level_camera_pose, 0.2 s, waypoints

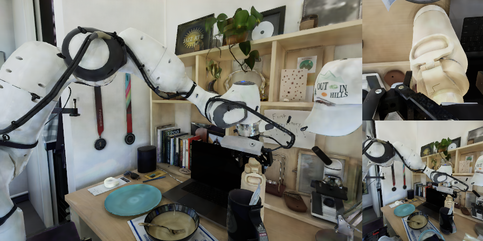R 279 272 657, 22 95 24, -72 -1 70, 86. Camera 498, 0 12 99, 100 -1 0
R570568414522595524428499570086

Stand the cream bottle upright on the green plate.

R572569416524594524428500570045
